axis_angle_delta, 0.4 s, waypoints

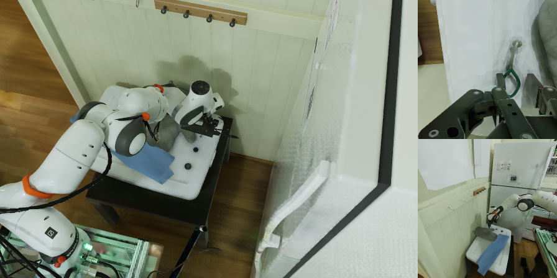R 301 644 152, 0 6 -100, -100 9 0, 30. Camera 534 -179 1757, -11 43 -90, 97 23 -1

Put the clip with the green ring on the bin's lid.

position: 0.0 -0.5 7.1; rotation: -0.11 -0.54 0.83 0.3; gripper: 3.1
